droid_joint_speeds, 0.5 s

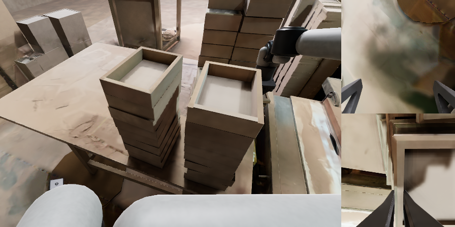R joints -75 46 -75 -87 7 40 -68, 536 -243 130, 0 -3 -100, 98 -18 1, 10. L joints 45 15 34 -128 -2 67 -1, 219 470 -151, 15 50 -85, 37 -83 -43, 89. Torso joints 581. Base. Camera 63 61 531, 70 0 -72, 0 -100 0

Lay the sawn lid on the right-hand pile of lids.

[0.00, -0.01, 0.00, 0.01, -0.01, 0.00, 0.00, 0.72, 0.00, 0.00, 0.00, 0.00, 0.00, 0.00, 0.00, 0.01, 0.000, 0.000, 0.000, 0.000]
